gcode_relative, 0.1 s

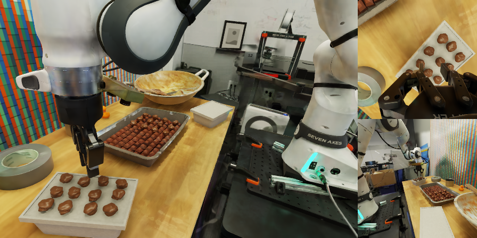R 481 431 123, -3 0 -100, -91 42 3, 37. Camera 194 665 417, 34 -83 -44, -90 -42 11

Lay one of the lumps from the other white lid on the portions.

G91 G1 X-1.6 Y-3.0 Z-1.8
